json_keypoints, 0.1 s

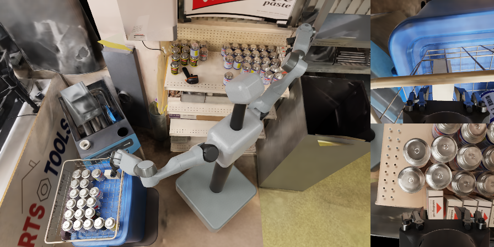R 157 -709 145, 9 -8 -99, 81 -58 12, 65. L 430 681 -232, 23 28 -93, -73 68 3, 54. Camera -381 694 1503, 39 -33 -86, -65 -76 0
{"right": {"points": [146.7, -699.7, 264.4, 122.5, -684.5, 140.3, 191.3, -733.9, 150.1]}, "left": {"points": [403.0, 647.4, -119.6, 403.1, 706.2, -230.6, 457.1, 655.5, -232.7]}}

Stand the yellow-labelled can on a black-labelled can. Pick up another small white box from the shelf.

{"right": {"points": [146.6, -699.6, 264.4, 122.9, -685.0, 140.4, 190.6, -733.6, 150.0]}, "left": {"points": [402.8, 646.1, -119.6, 402.4, 705.2, -230.7, 457.6, 653.2, -232.6]}}
